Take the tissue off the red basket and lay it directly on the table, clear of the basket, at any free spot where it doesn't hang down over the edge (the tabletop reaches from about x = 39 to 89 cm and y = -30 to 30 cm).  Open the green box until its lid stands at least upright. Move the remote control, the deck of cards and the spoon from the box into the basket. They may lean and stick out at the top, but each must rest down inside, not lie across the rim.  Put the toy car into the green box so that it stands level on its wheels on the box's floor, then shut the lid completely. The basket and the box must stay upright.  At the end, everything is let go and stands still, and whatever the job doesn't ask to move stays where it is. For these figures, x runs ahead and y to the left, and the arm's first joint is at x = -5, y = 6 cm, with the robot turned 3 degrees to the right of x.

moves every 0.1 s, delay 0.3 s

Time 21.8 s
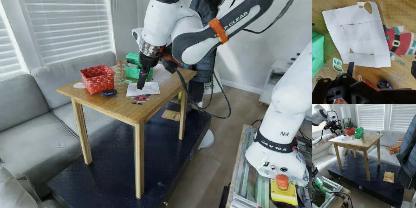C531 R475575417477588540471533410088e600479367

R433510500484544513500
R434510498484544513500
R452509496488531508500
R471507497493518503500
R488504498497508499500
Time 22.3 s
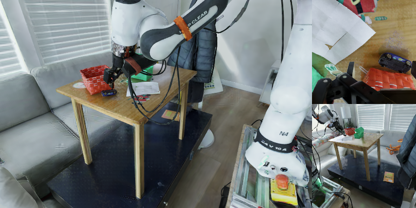C531 R451578418478591535423506437088e581484384

R497500499499504498500
R502498498
R503498498
R503499497
R503500498
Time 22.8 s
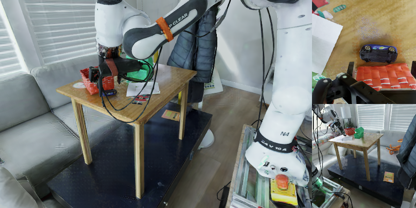C531 R443580418479592532414499449088e572489391

R502501499
R502501500
hold
hold
hold
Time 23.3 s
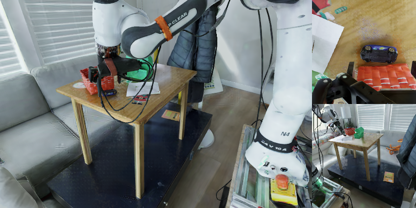C531 R444579418481593533414501450088e572489390

hold
hold
R498512503
R496523507
R494530509
R491533510500500501500
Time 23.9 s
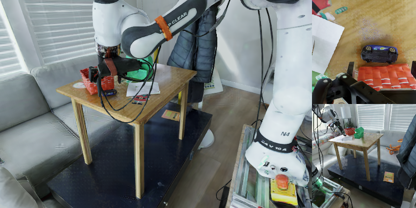C531 R444579418481593533413500450088e572489390

R490528509
R490521507
R491512505
R491504503502500503500
R492500502502500503500
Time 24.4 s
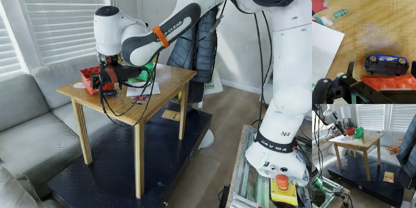C531 R444590421484594531413501450088e569492393

R492499502502499503500
R492499502502499502500
R493500503502499502500
R494500502
R495501501
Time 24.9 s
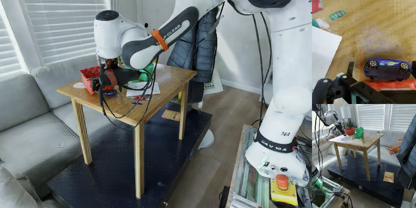C531 R443591421483594531413501450088e568493394

R497501501
hold
hold
hold
hold
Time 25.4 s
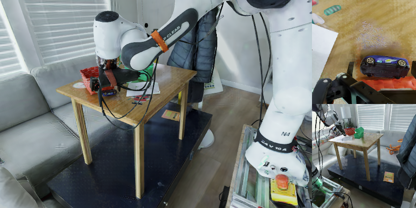C531 R442591421482593532413501450088e567493394

hold
R501500499500500500460
R501500499500500500460
R501500500500500500460
R501500500500500500460
R501500500500500500460
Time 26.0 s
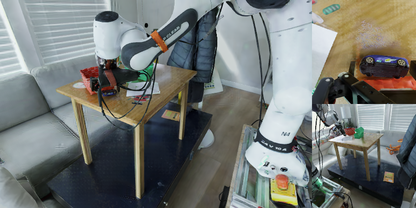C531 R441591421482593532413500450079e567493394

R501500500500500500460
R501500500500500500460
hold
hold
hold
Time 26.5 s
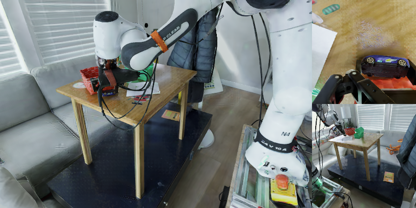C531 R441591421482593532413500450068e568492394

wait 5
R506489501499499500490
R511479502499497500490
R526469507497490497490
R541462510495483494490
R552468513494474490490
R558478515494468488490
R560489514494464485490
R559496512493461484490
R558499511492460483490
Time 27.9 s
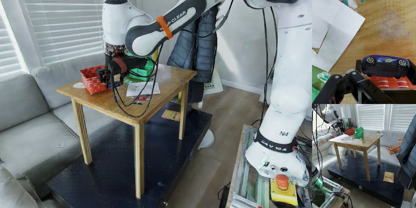C531 R450582426482595525422502437068e575488392

R556498510492460483490
R555497510492460482490
R554496510493460482490
R552496512494460480490
R549496514495460480490
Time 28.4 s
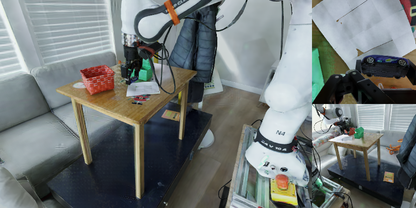C531 R472581435495599509464507407068e584484390

R546496518497461478490
R545496524500461477490
R542497528503463476490
R539498530504464476490
R537500531505464475490
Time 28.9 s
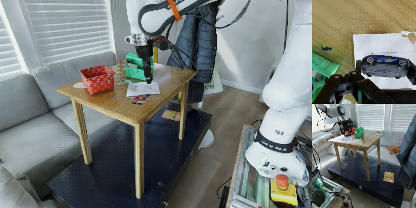C531 R491582442518598509512507401068e586484390

R537502531506465475490
R537506528507467475490
R537508526508470477490
R531511520507477481490
R526511515506483486490
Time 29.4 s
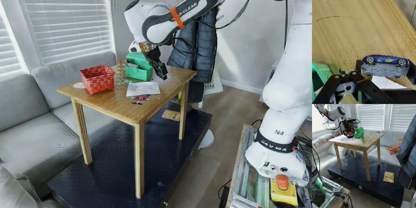C531 R506583455539587531554506416068e585484391

R516510509503489492490
R508509505501493495490
R503503502500495497490
R500500501500496498490
R498499500499496499490
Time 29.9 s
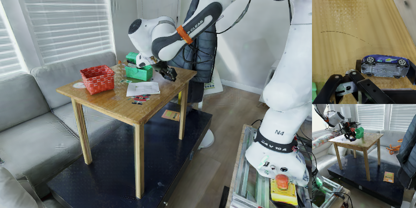C531 R515588461546577544569501427068e585484391

R498498500499497499490
R498498500499497499490
R498498500499497499490
R498498501
R499498501
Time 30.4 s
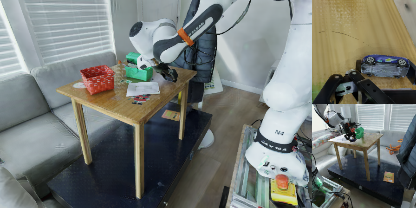C531 R516589461546576545570500428068e585484391

R499498501
R500498500
R500498500
R500498500
hold
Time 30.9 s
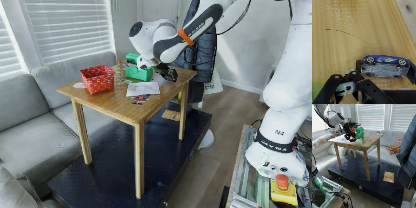C531 R516589461546576546572499430068e585484391

hold
hold
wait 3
R500500500500500500514
R500500500500500500512
R500500500500500500512
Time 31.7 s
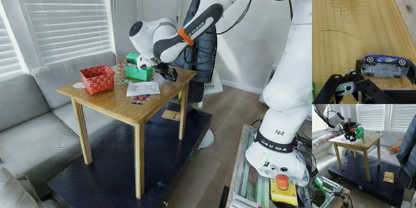C531 R515589461545576546572499430068e585484391

R500500500500500500505
R500488500
R500475500
R499456500500501501500
R499441498500503501500
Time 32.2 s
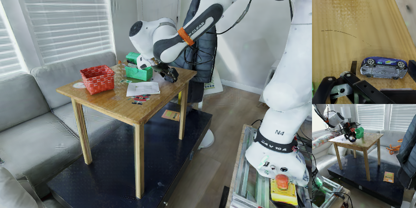C531 R515588461545576546572500430080e586483389

R496429497501506504500
R492424497502508506500
R479432499505516512500
R467442502508523518500
R456467505510531524500
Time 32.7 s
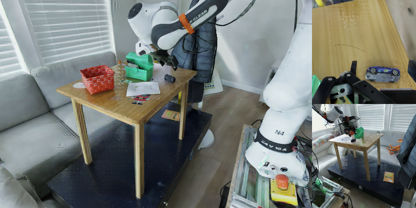C531 R514568463543576548570505429080e588482385

R448488507510536528500
R445506508510540530500
R444515510509541530500
R446517511509542530500
R447515512510542529500
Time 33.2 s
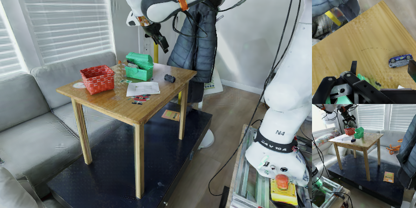C531 R500550464534580549539535415080e587482386

R448514513510542530500
R448514513510542530500
R462512511507531521500
R475511508503519512500
R486509506501511506500
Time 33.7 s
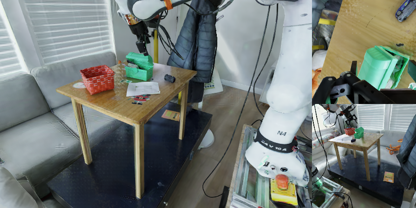C531 R484553467527585546485550415080e579487394

R492507505500507503500
R495506504500505502500
R496506503500504501500
R497507502500503500500
R498505501
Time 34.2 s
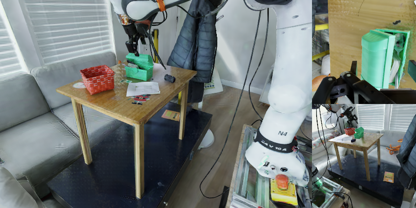C531 R477554469523586545462550422080e575490398

R500503500
hold
R502498499
R502498499
R501498499
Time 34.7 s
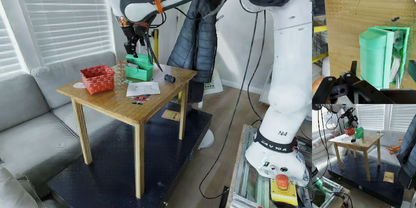C531 R476556469524587544459550424080e573492399

hold
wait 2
R504510505500500500493
R507520510500500500493
R510529515500500500494
R510536520
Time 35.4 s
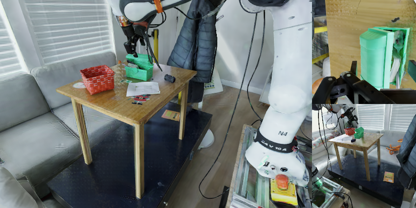C531 R476556469524587544459550424078e573492400

R511530522493499505500
R512522523486499509500
R512513521480499513500
R511507519477499514500
R508503514476498515500
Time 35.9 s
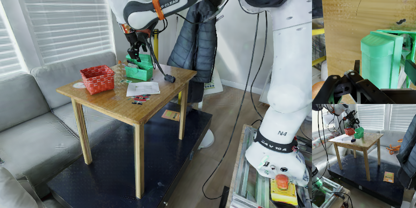C531 R480565475523589540458546422072e574492402

R504502509476498515500
R501502507475498516500
R498504506475498516500
R496505507475498516500
R496506507475498516500
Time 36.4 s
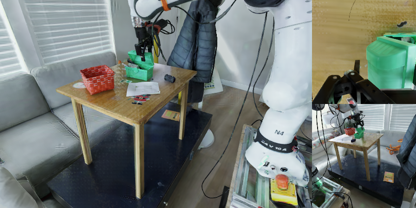C531 R485568481509599511452514414072e579493409

R496507507474498516500
R496507507474498516500
R495508507474498516500
R495510507474498517500
R494513507474499517500
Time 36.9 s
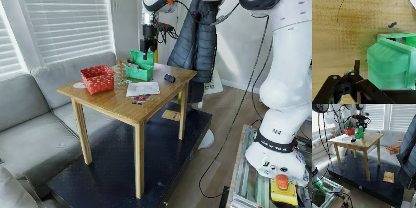C531 R486570483494599485452483414072e582497416

R494514507474499517500
R496514512475499517500
R498512516476500517500
R501498523484500514500
R504485529492501511500
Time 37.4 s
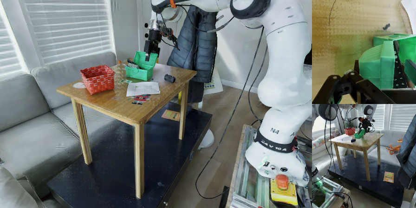C531 R488578485478585453458448426072e584507430

R497462527502502510500
R490444521509503510500
R474449510511500512500
R463462501511497512500
R456477497510495513500
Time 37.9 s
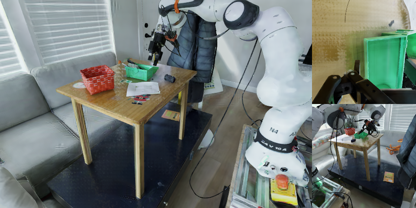C531 R489575494468578446463437432072e584517437

R462490498508496511500
R466495501507496511500
R470495504506497510500
R473495505505497510500
R475495505505498509500
